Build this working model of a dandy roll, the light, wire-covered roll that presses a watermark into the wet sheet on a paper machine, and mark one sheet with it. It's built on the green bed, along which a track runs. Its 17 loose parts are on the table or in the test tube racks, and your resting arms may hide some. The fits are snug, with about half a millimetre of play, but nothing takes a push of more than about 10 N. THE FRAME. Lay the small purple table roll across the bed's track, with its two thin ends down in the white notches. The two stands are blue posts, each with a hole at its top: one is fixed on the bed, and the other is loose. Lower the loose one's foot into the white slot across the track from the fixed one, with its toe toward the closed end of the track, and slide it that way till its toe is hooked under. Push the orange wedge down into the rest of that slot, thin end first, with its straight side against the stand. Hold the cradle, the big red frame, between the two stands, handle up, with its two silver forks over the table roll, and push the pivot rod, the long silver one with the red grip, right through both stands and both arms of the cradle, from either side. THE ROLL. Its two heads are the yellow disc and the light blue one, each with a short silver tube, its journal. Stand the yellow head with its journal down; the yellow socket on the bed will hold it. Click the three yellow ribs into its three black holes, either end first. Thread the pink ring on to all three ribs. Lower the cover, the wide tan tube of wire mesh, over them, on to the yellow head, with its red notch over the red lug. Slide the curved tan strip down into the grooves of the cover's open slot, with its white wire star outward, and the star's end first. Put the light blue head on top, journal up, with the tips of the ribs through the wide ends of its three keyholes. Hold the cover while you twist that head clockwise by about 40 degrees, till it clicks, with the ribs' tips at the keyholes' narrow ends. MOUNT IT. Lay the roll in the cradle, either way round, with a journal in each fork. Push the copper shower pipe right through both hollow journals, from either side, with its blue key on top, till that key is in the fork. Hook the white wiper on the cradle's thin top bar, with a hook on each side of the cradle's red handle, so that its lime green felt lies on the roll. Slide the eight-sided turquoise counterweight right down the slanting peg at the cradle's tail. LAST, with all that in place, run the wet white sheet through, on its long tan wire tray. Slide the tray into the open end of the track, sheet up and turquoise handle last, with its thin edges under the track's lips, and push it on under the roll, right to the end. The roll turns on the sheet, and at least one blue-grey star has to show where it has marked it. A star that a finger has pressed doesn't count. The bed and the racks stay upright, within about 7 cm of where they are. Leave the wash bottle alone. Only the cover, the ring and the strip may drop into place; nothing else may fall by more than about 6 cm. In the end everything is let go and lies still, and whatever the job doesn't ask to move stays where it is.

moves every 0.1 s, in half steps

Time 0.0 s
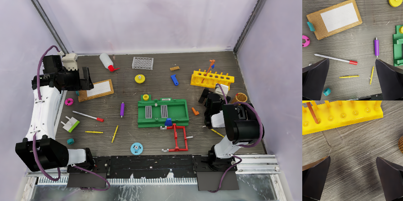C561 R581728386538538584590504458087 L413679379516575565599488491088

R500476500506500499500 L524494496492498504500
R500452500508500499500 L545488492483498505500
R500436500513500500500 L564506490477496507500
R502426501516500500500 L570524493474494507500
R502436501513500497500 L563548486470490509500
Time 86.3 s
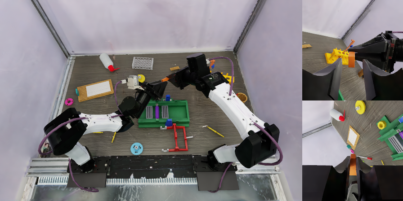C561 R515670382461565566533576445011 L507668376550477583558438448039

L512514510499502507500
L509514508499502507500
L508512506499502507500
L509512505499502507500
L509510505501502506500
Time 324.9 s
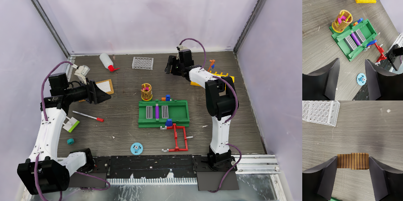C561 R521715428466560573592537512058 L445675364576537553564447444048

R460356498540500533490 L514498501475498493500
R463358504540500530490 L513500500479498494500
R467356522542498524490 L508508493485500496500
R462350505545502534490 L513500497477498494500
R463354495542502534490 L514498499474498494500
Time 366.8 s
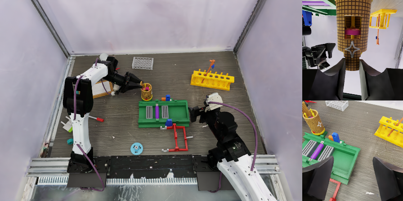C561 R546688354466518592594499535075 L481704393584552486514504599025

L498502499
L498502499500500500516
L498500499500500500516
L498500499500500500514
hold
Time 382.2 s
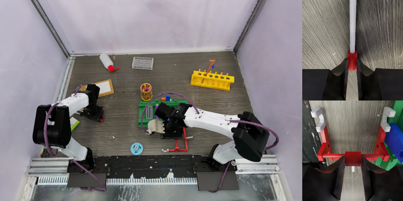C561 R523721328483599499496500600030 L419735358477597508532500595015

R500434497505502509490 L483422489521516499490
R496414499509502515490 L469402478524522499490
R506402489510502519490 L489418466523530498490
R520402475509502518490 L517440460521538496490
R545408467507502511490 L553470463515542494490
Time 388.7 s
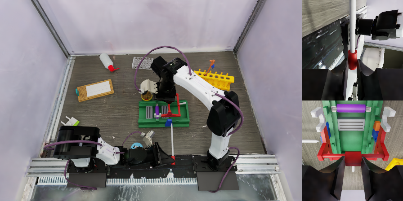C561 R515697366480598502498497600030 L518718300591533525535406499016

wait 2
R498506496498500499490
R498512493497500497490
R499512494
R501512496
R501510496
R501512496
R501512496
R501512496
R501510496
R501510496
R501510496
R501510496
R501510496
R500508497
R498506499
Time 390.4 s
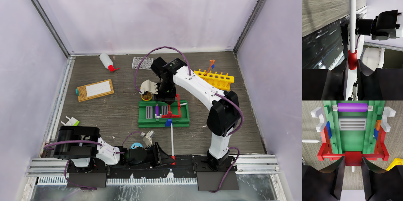C561 R515698365481598501498498600030 L518718300591533525534406499016

hold
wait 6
R499506502
R497510503497500500490
R497514503496500499490
R497516503
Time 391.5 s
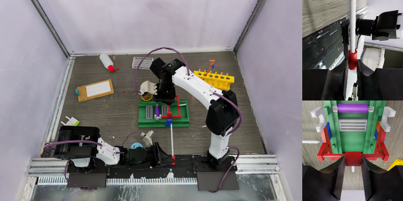C561 R515700366482598500498500600030 L518718300591533525535406499016

R497514503496500499490
R499512502496500499490
R499506502
hold
hold
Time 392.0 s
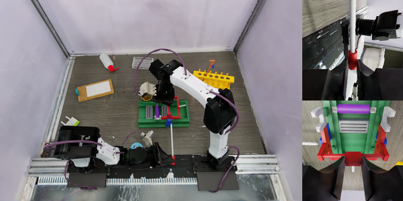C561 R515703366483599498498502600030 L518718300591534525535406499016

R499494502
R499494502
R499494502
R499494502
R499494502
R499494502
R497494500
R498494499
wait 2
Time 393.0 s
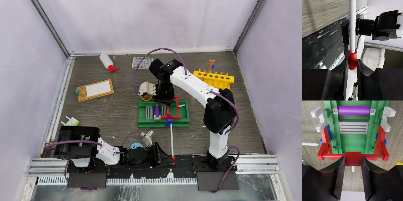C561 R514702366482598498498502600030 L518718300591534525535406499016

R503504500
R501510498
R501516498503500500490
R501522496
R503526497504502498490
R503524497
R503516497
R503510497
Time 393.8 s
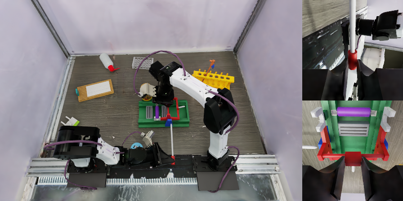C561 R514705366482598498498502600030 L518718300591534525535406499016

R503504497
R504504495
R503502497
R503500497
hold
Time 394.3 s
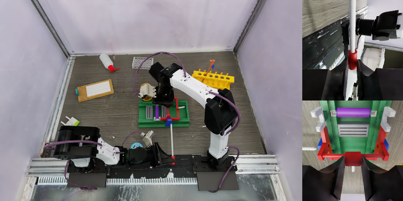C561 R514706366482598499499500600030 L518718300591534525535406499016

R504500498
R504498498
R504498498
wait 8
L495498503
R500496503 L491498508
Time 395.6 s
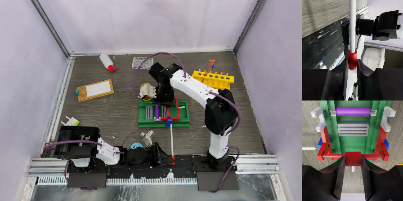C561 R514706365483598500499500600030 L517718300591534525535406499016

L488496511
L489490514501498498490
L494484508
L497484500
L501488498
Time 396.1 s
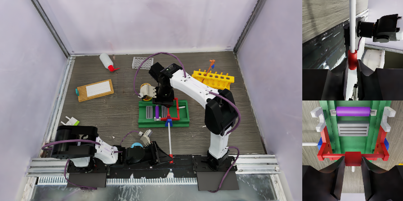C561 R514706365483598500499500600030 L516718302590534527536407500016

L501492498
L500492500
L501492498
L501492498
hold
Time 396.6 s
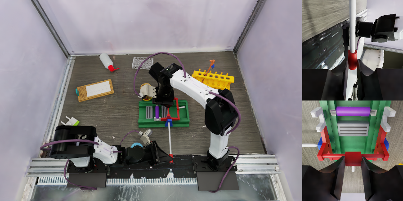C561 R514706365483598500499500600030 L516717302590534527535406499016

hold
hold
hold
hold
hold
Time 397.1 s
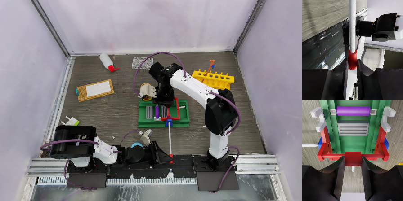C561 R514706365483599500499500600030 L516718301590534526535406499016

R497502500500502503509 L499500507
L500500513
L500500513
L500500510500502500490
L500500510
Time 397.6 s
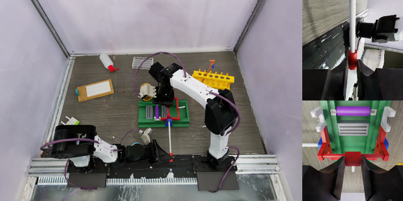C561 R514706365483599500499500600030 L515718303590534526535406499016

L498500512500502500490
L498500512
L500500510
L501500506
L499500504
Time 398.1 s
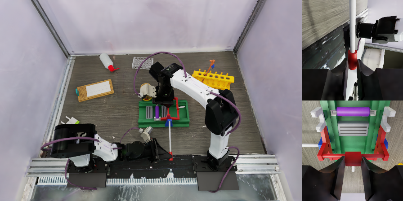C561 R514705365482598500499500600030 L515718304591534525536407499016

R501504498
R501504498
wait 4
L504500508
L507502513500494500490
R504500498 L509502518503492500490
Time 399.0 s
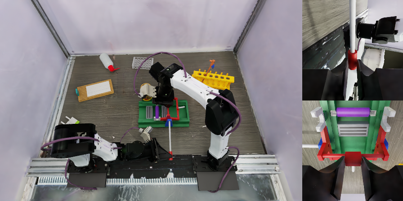C561 R514706365482598500499500600030 L515718305591534525536407499016

R504500498 L510504519503490500490
R504500498 L511502524503490500490
L512502530503490500490
L511502534501492498490
L510502529500494500490
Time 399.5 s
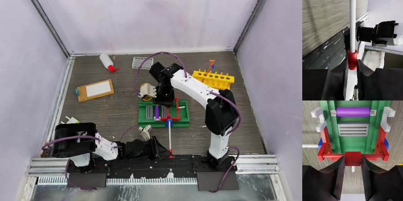C561 R514706365482598500499500600030 L515718308590534527536407499016

L511502524
L511502522
L512502523
L512502517
L512504517
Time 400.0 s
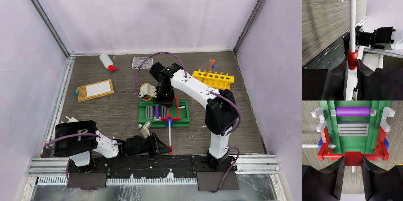C561 R514706365482598500499500600030 L515718312590534529535406499016

L511504514
L512506520
L511506514
L511506514
L511504514
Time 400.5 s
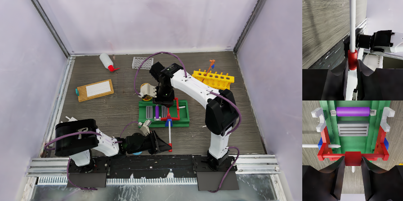C561 R514706365482598500499500600030 L515718315590534529535406499016

L512504517
L511506514
L511506514
L511506514
L512506517
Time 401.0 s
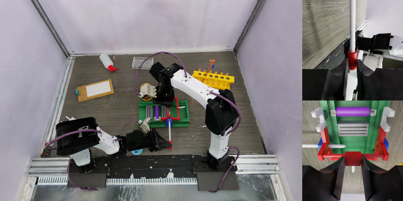C561 R514706365482598500499500600030 L515718318590533529535406500016

L511506514
L510506513
L510506513
L512506517
L511506514
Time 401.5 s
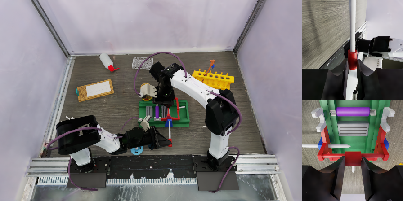C561 R514706365482598500499500600030 L515718321590533529535406500016

L510506516
L511506514
L510506519
L510506516
L511506514
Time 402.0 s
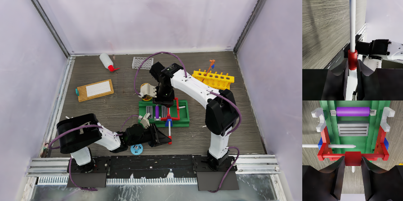C561 R514706365482598500499500600030 L515718324590533529535406500016

L510506516
L512506520
L512506517
L510506516
L510506516
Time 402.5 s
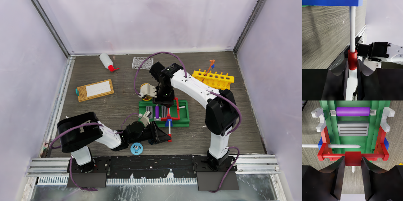C561 R514706365482598500499500600030 L515718326590533529535406500016

L510506519
L512506517
L512506517
L510506519
L511506522
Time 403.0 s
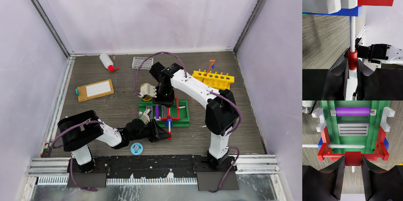C561 R514706365482598500499500600030 L515718329590533529535406500016

L510506516
L510506519
L511506524
L512506530
L512506530
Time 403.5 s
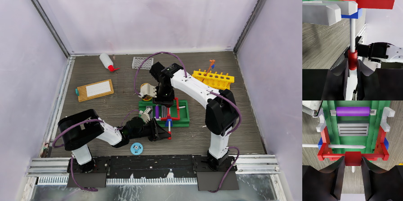C561 R514706365482598500499500600030 L515718329591533525535406499016

L510504529
L510502526502494501490
L510504526502494501490
L510504526502494501490
L510504526502494501490
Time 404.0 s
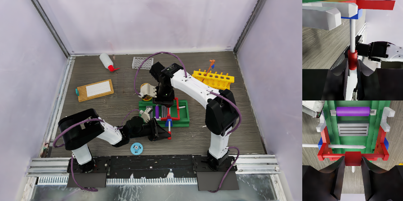C561 R514706365482598500499500600030 L515718329591533524534406499016

L510502526502492501490
L510504526502492501490
L510502526502492501490
L506502515
L505502504
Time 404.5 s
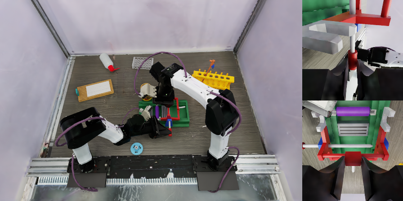C561 R514706365482598500499500600030 L516718334590533528535406500016

L504502495
L502502494
L502502494
L502502491
L502500491
L501500493
L501500496
L501500496
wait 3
L501502508502496501490
L501504518506492502490
L501504524506492502490
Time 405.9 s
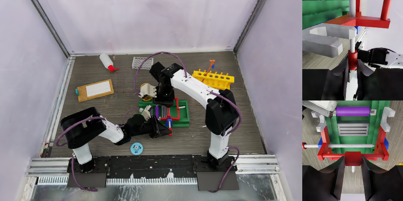C561 R514706365482598500499500600030 L516718334590533529535406499016

L500504528503494503490
L500502531
L501502534
L499502530
L499502530
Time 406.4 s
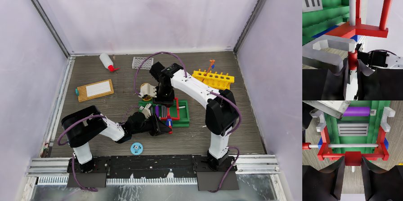C561 R514706365482598500499500600030 L517718337589534529536407499016

L500502528
L499502533503494500490
L499502536504494501490
L498502534504492501490
L499502530503494503490
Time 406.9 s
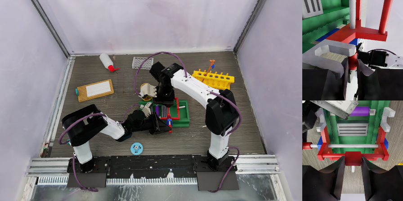C561 R514706366482598500499499600030 L516718338590533527535406498016

L499500527502494501490
L500500526502492501490
L500500526502492501490
L501500527503492503490
L501500527503492503490
L501500527503492503490
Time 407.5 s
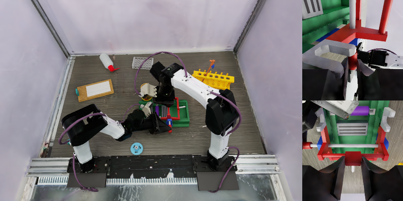C561 R515706366482598500500499600030 L516718338590534526535406498016

L500500526502492501490
L500500526503490500490
L500500526503490500490
L499500520502494501509
L500500513
L499500507502498501500
L499500502
L498502499500500500500
L497500500506484499500
L495500503510468500500
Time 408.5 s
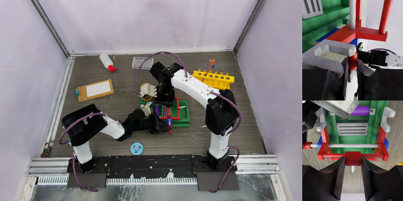C561 R515706366481598500500500600030 L516718338590533528535406498016

L492500507516454500500
L488498508518444499500
L487498510518442499500
L483496512517440498500
L481496513513454497500
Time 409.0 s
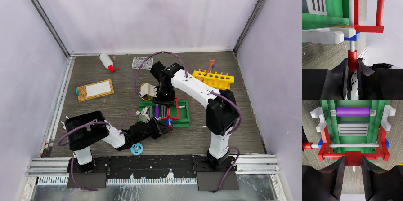C561 R514705366481598500499500600030 L517718338578530554537407497016

L481498513508468496500
L483498515504480495500
L484498513501484496500
L484498513501486496500
L484498513501488496500
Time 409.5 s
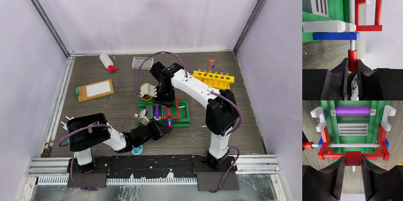C561 R515705365481598500500500600030 L516718339574528561537407498016

L488498508501490496500
L491498505501494498500
L492500504
R497502500 L493500505
R496502499 L495500503
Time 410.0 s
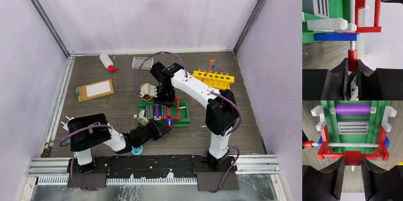C561 R515705365482598500500500600030 L516718339573526563536407498016

R496502499 L495500503
R497502500 L495500503
R497502500 L495500503
R497502500 L495500503
R497502500 L495502503
L495500503
L495502503
L495500503
L495500503
L495500503
L495500503
L495502503
L495500503
L495500503
L497502503499498502490
L496502502
L496502502
L496502505
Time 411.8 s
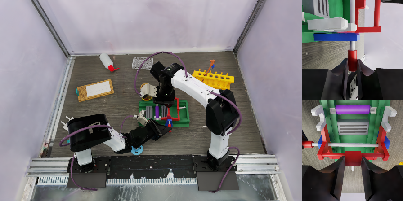C561 R515706365482598500500500600030 L516718339573526563535406498016

L496502505
L496502505
L496502502
L496502502
L496502502
L496502502
L496502502
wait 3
L498502512502492501490
L498502519502486501490
L499502520502486501490
L497502526502488501490
L498502532502490501490
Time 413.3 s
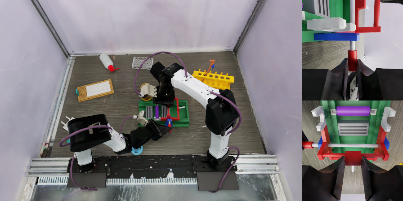C561 R515706365481598500499500600030 L516718339572526564535406499016

L498502532502490501490
L498500537502490501490
L496502543502490501490
L496502543502490501490
L498502537500494500490
L500502531500498500490
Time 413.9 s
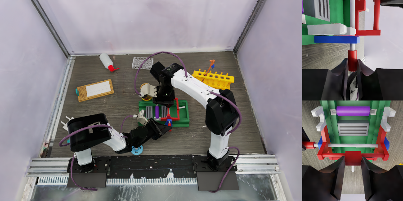C561 R514706365481598500499500600030 L516718340572527564535406499016

L499502530
L499502530
L499500530
L499500530502494501490
L499502530502494501490
L499502530502494501490
L499502530502494501490
L499500530502494501490
R502502494500500497500 L495500537503492500490
R503506490497500497500 L493498543503488500490
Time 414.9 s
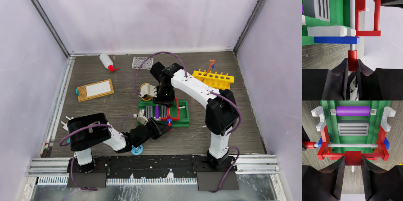C561 R514706365481598500499500600030 L516718340573527563535406500016

R504508485494500495500 L488496550504486501490
R506510479491500495500 L485494557506482499490
R505510481491500495500 L486494556506482499490
R504510483493500497500 L484492561506480499490
R504510483493500497500 L480492566506478499490
R505510484493500497500 L479490570506476499490
R505510484493500497500 L476488574507474498490
R505510484493500497500 L475488578507472498490
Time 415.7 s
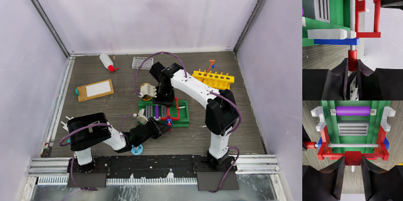C561 R514706365482598500499500600030 L515718341573527563535406499016

R505510484493500497500 L474486579507470498490
R505510484493500497500 L476488574507472498490
R507510482493500497500 L477488566505474497490
R507510485493500497500 L478488565505474497490
R507510485493500497500 L478486565505474497490
R507508485493500497500 L478488565505474497490
R507508485493500497500 L478488565505474497490
R507508485493500497500 L478488565505474497490
R507508485493500497500 L478488565505474497490
R507510485493500497500 L478488565505474497490
R507508485493500497500 L482488570505474497490
R507508485493500497500 L484490574505474497490
R507508485493500497500 L487490577505474497490
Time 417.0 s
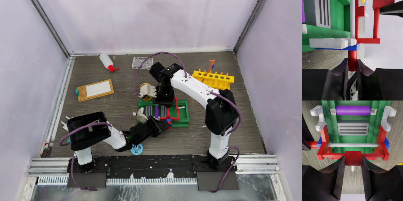C561 R514706365482598500500500600030 L515718343572527564536407499016

R507508485493498497500 L486490574505474497490
R505506484493498497500 L487490570505474497490
R505506484493498497500 L487490570505474497490
R505506484493498497500 L486490571507474495490
R507506485493498497500 L486490571507474495490
R505506484493498497500 L487490570507474495490
R505506484493498497500 L486490571505474497490
R505506484493498497500 L485490570505474497490
R503504490496500499500 L487492557505480497490
R502502494 L491494546504484498490
R500502497498500499500 L491494539504486498490
L491494539504486498490
L492496532503488500490
L494496526501490498490
L495498522501492498490
L495498516501494498490
L497500510500496500490
L495500509
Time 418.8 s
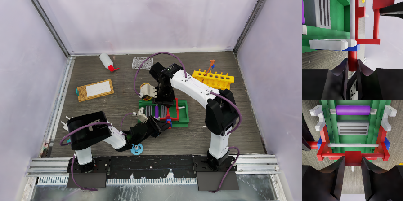C561 R514706365482598500500500600030 L515718343572527564536407499016

R500502497498500499522 L497500510500496500522
R500502497498500499522 L495500509500496500522
R499500502500500500517 L498500509500498500520
R492496517508500506500 L506496499
R491494518508500506500 L512494494500508497500
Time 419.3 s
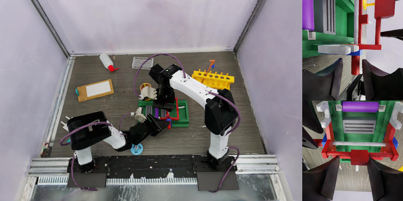C561 R516707363485599496500504600052 L513719346567527569537407500036

R491494518508500506500 L512494492500508497500
R492494517508500506500 L513494490500510497500
R493494515506500505500 L513494490500508497500
R493494515506500505500 L511494493500506497500
R491494514506500505500 L510494498
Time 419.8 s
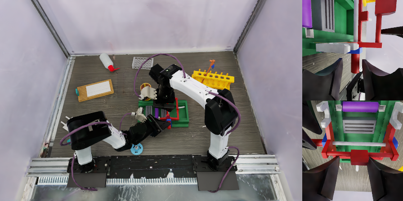C561 R516707363485599496500504600052 L513719345570528566537407500036

R491494514506500505500 L507494501
R493494512506500505500 L506494502
R493494512506500505500 L504496501
R491494511505500504500
R494494508
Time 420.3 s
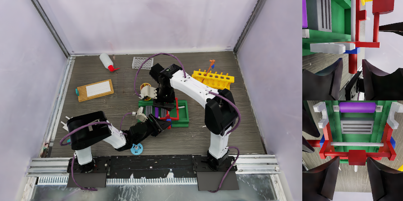C561 R515707364484599497500503600052 L514718345570527566536407500036

R493494505
R493494505
R493494505
R493496505
R495494503
R495496503
R495496503
R496498502
hold
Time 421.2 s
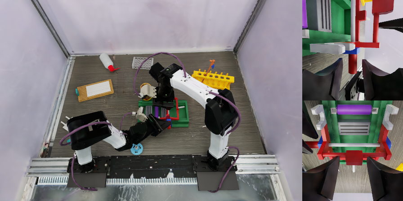C561 R514706365483599499500501600052 L514718345570527566536407500036

R502502494
R502502494
R502502494
R502502494
R502502494
R502502494
R502502494
R504500495
R504502495
R504502495
R504500495
R504500495 L483488486498502496500
R504500495 L469478472496502492500
R505482497502500504500 L446466459498504493500
R508462496508500506500 L429450450501508493500
